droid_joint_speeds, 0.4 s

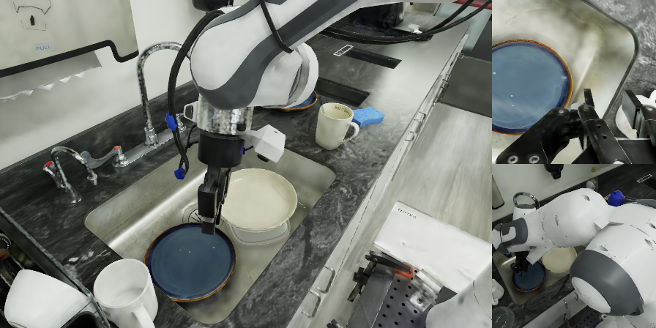R joints 7 3 6 -134 29 128 -34, 455 186 104, -16 36 -92, -40 82 39, 35. Camera 205 449 542, 44 -63 -64, -80 -60 5

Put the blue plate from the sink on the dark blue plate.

[-0.04, 0.37, -0.05, 0.27, -0.14, 0.08, -0.17, 0.60]
